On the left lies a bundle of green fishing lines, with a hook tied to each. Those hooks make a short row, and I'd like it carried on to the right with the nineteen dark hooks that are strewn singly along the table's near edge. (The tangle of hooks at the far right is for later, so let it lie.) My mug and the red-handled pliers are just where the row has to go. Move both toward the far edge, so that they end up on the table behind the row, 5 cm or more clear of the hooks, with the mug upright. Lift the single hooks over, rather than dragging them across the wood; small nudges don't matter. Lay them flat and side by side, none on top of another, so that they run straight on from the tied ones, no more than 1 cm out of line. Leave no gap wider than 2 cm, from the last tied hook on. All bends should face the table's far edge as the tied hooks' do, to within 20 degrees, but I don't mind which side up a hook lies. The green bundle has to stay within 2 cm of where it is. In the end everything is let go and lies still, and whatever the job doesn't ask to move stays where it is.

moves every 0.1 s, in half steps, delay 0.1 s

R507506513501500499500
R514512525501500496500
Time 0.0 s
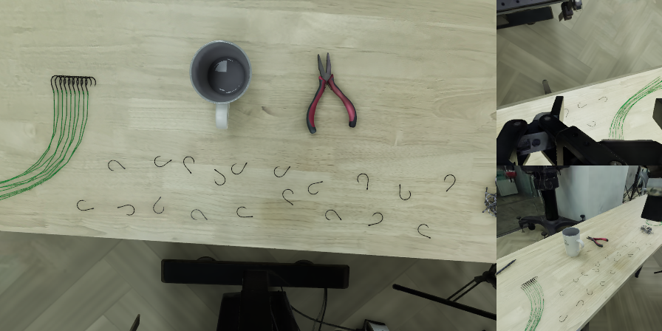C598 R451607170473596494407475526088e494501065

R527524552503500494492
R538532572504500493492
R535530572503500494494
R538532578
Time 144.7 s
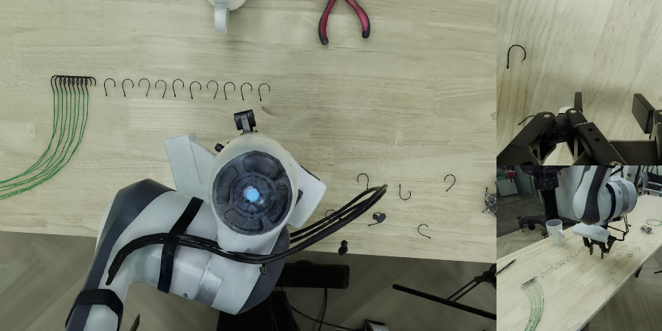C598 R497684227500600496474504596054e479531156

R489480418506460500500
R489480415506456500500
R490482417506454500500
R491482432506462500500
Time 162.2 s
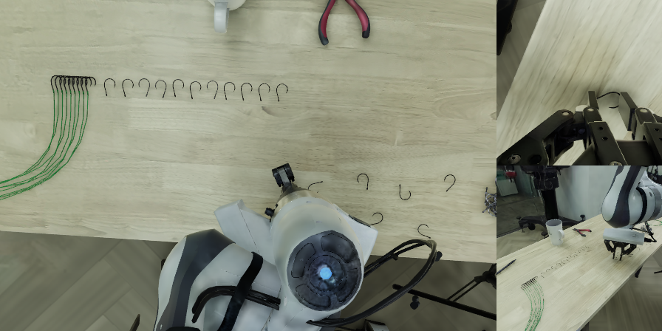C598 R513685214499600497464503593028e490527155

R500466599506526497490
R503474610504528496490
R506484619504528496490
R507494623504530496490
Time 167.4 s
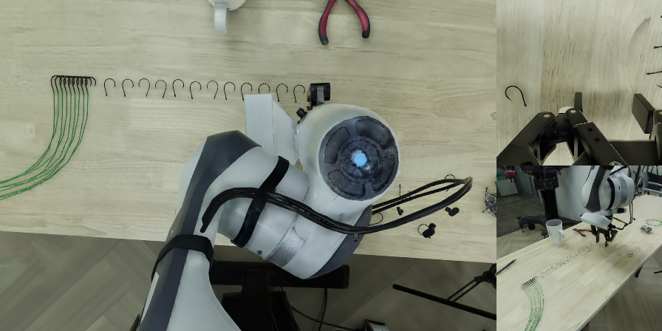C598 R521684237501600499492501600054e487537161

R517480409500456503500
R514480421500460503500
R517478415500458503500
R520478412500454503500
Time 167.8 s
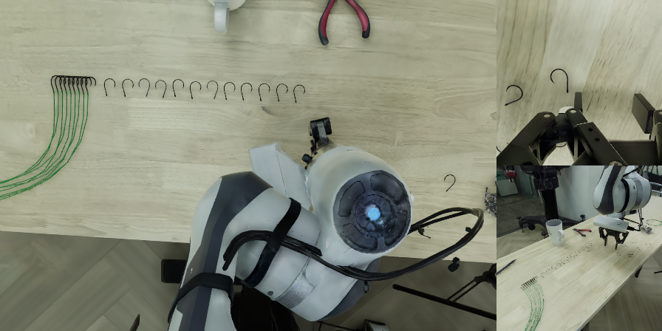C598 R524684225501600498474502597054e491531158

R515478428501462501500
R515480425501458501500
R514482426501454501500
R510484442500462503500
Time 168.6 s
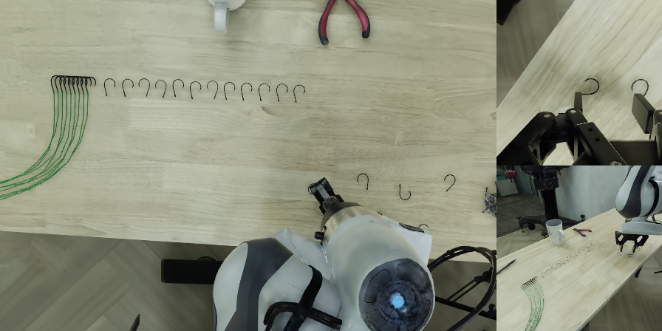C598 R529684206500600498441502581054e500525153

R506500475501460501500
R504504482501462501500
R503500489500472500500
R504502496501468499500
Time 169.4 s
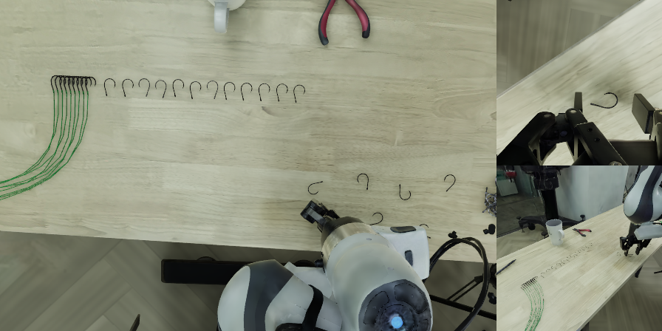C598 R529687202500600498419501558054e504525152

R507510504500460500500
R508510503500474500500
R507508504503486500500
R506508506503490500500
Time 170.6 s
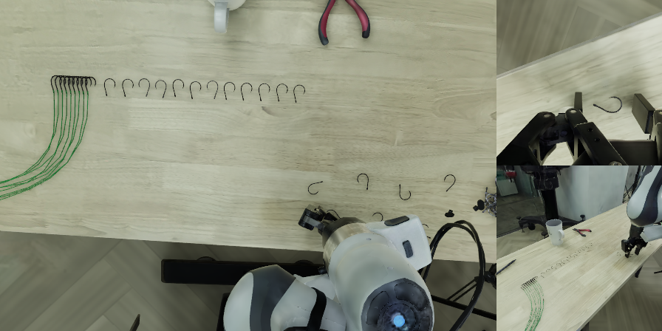C598 R530688202500600499410501543054e508526152

R500502506
hold
hold
hold
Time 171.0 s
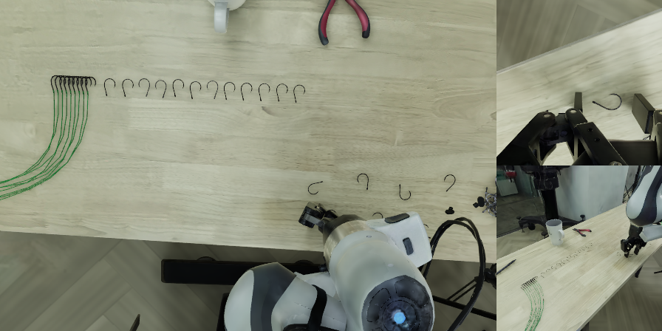C598 R530689202500600499410501543054e508526152

hold
hold
R499498499500500500460
R499498499500500500460
R499498499500500500460
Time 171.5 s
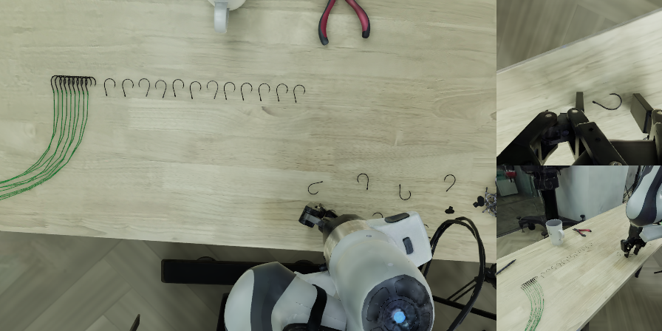C598 R530689203500600499410501543042e508526152

R500496497500500500460
R497496494500500500468
R496496496500500500472
R496496496500500500472
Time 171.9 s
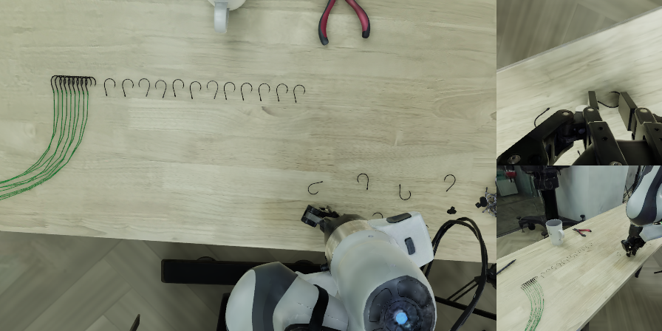C598 R531688203500600499410501543028e508526152

R496496496500500500472
R497496494
R497496494
R497496494
R497496494
R497496494
R497496494
R497496497
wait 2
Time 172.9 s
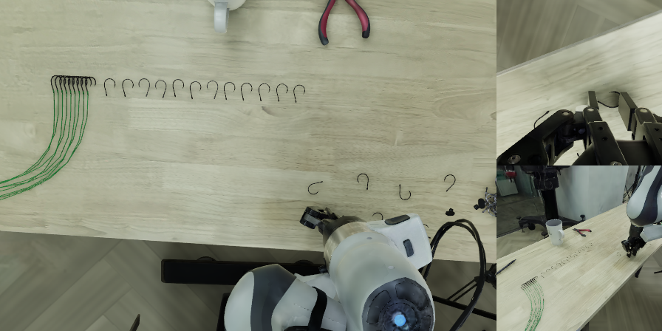C598 R530688202500600499410501543028e508526152

R500496503
R500498503
hold
hold
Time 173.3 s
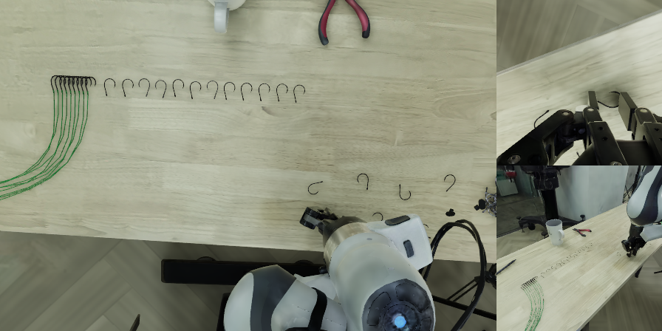C598 R530688202500600499410501543028e507525151

hold
R501486501
R501472504
R497462531499516499490
R493458555497532500490
R492468548496530501490
R487480566496532504490
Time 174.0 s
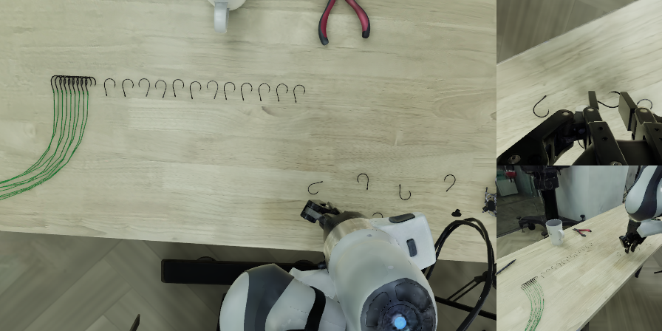C598 R529682208502600501414501551028e504523150

R490492575496536504490
R493500586494538503490
R493508595494540503490
R492516602494540503490
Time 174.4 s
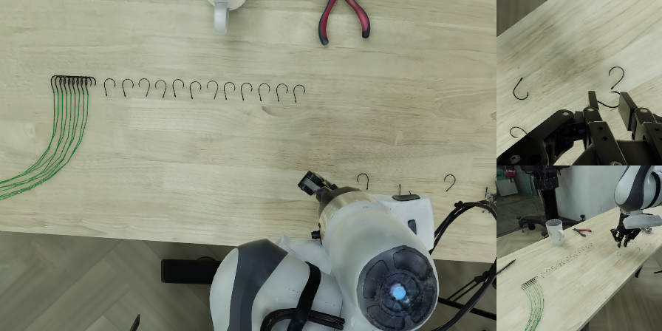C598 R527678218501600501424500564028e500524152

R493522603493540501490
R494526605493542501490
R496526606494542500490
R496528598494538500490
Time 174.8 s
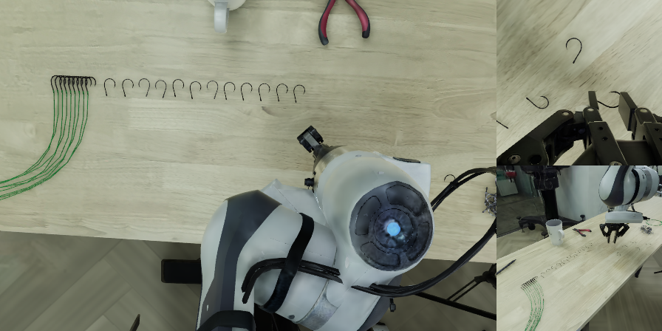C598 R524678232500600501438499578028e496529156

R496528595494542500490
R497530588493542501490
R497528576493538501490
R499532566494538500490
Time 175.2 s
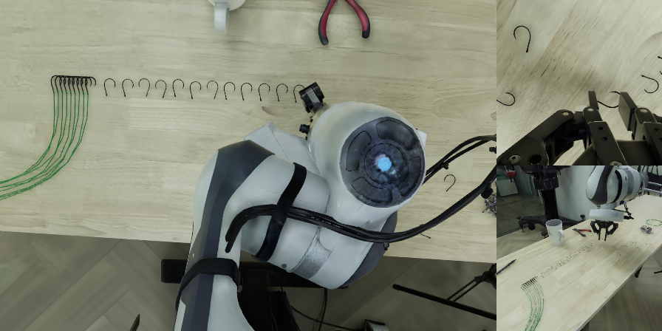C598 R523678244500600501454499589028e493535161

R499534555494536500490
R499536547496534501490
R500534537494528503490
R501534524493530501490
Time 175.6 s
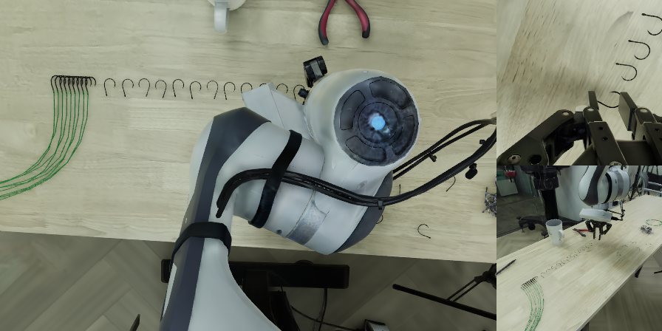C598 R522681251500600502469499595028e492540164

R503534517493532501490
R503536511493534501490
R500532508496526501490
R500530506496518501490
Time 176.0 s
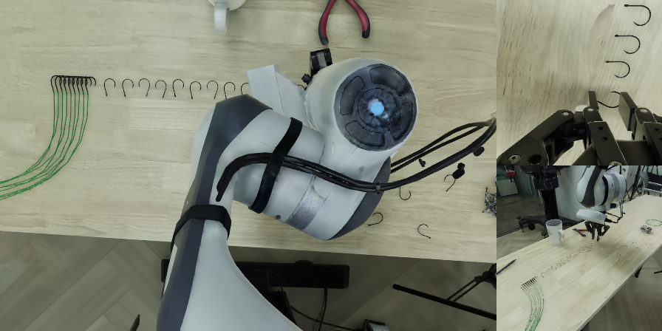C598 R523683252500600501483499599028e491544165

R500528506496510501490
R501524507494506500490
R501522507494504500490
R501522507
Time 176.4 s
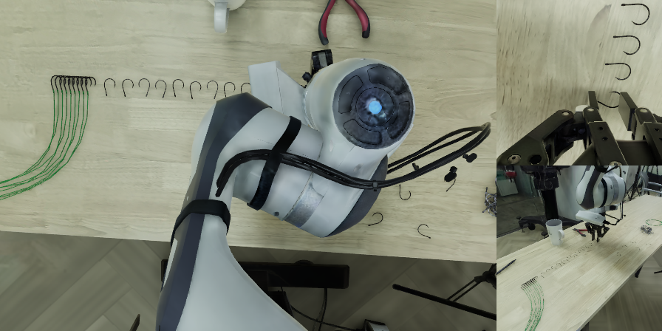C598 R523685252500600501486499599028e491545166

R500522506
R500520506
R501520504
R501518504
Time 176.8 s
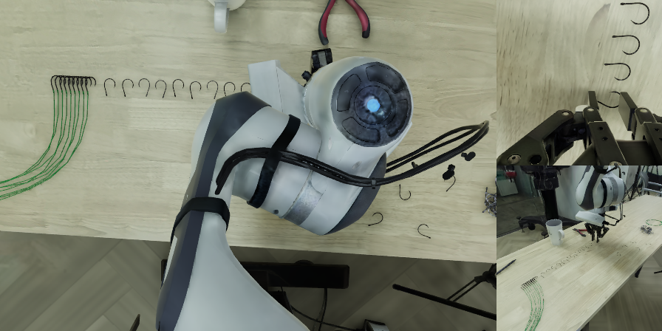C598 R523685252500600501486499599028e490546166

R501518504
R500516506
R499512504
R500506503
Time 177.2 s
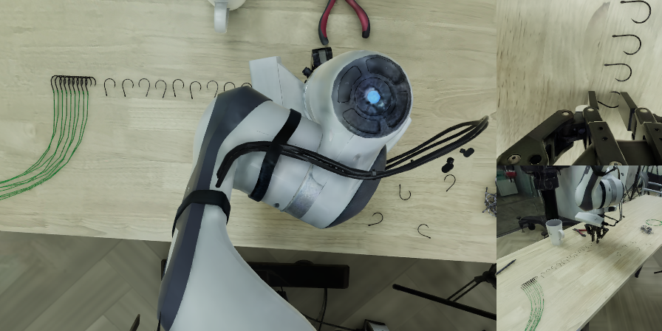C598 R523687253500600499487501599028e490548167

hold
hold
R500496497
R500496497
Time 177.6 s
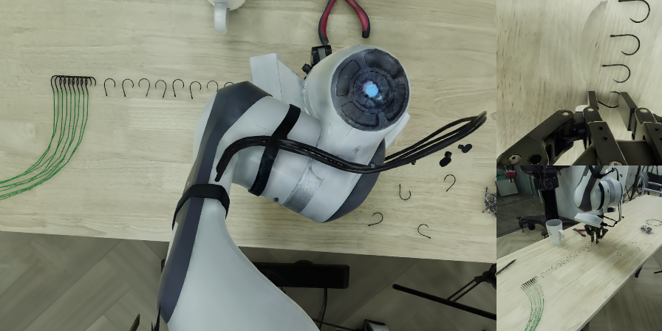C598 R523688253500600498487502599028e490549167

R499498496
R497498497
R499498496
R499498496
R499498496
R499498496
R499498496501500501526
R499496496501500501526
R500482494501500501526
R503468492500500500519
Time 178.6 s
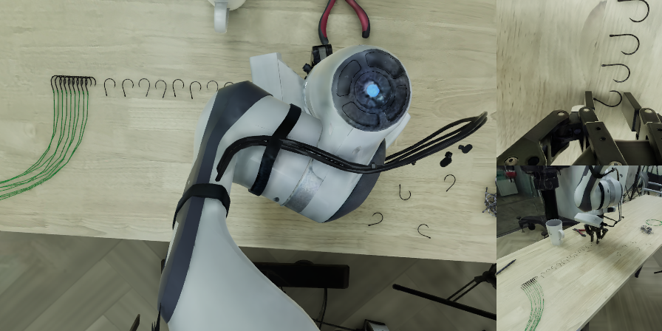C598 R523688253500600498488502599044e490548167

R524460470500494500510
R542458449500488500500
R542468446500486500500
R549476436500484500500
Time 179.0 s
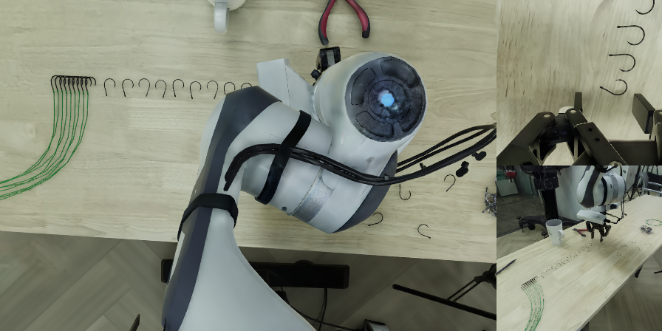C598 R527683249499600498485502599054e491544165

R556484432503484500500
R562488429504482499500
R566492425504482499500
R564492425504482499500
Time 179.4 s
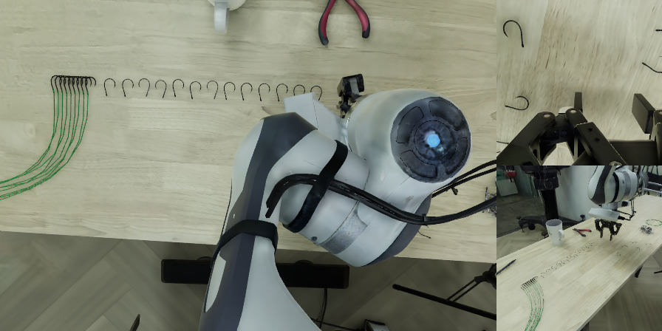C598 R536682239499600497479503598054e495539163

R561490428506482500500
R558490431506482500500
R558490431506480500500
R555490436506480500500
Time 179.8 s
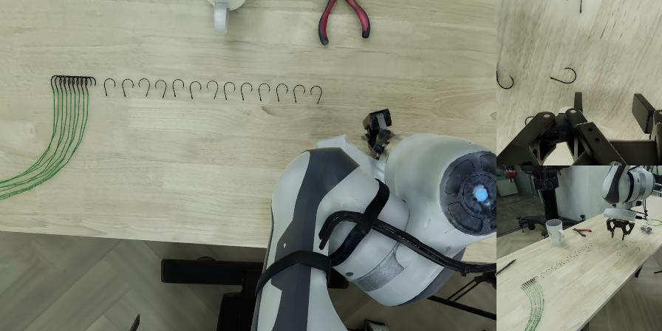C598 R546682227499600496473504596054e501535160

R554494441507480499500
R549496445507480499500
R541498456507482499500
R534502466507482499500
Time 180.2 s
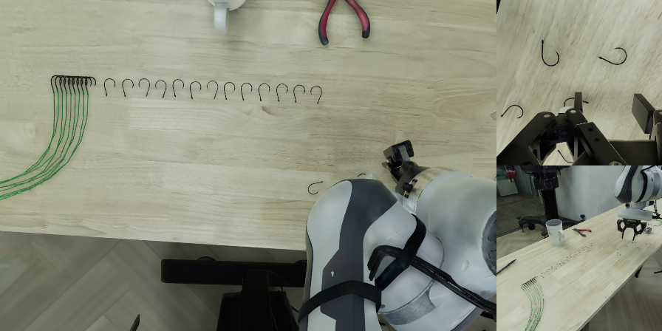C598 R555683217499600496465503594054e506532157

R527506476507482499500
R523508483506482497500
R517506489506486497500
R514508497506486497500
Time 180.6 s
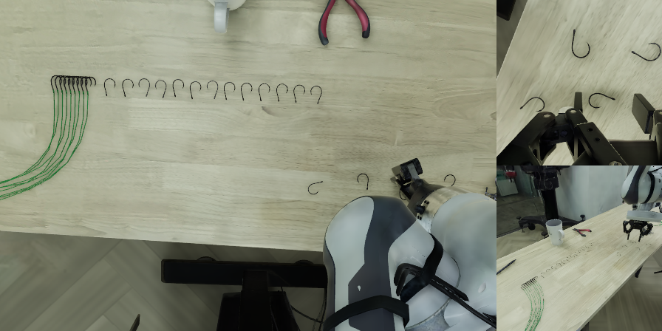C598 R558684213498600496460503592054e510532156

R508512503506484497500
R507516507506482497500
R508516508504484496500
R511516508504488496500
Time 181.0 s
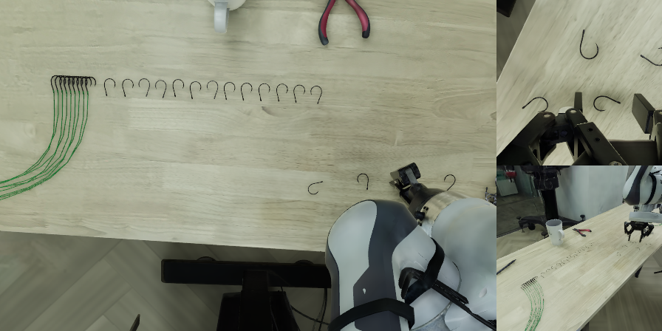C598 R557685212498600497455502589054e511532156

R513518510504492496500
R514516508504494496500
R516516510506494494500
R514514511506494494500
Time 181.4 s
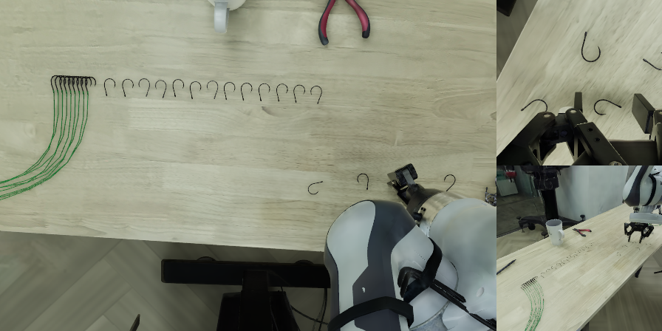C598 R557686211498600497454502589054e511532156

R514514511504494496500
R511512511504494496500
R513512513504494496500
R513510513504494496500
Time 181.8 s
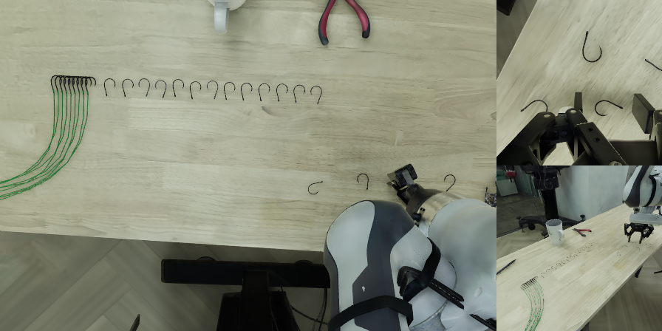C598 R557687211498600497454502589054e512533156

R514510511504494496500
R513510510504496496500
R511508508
R507504507
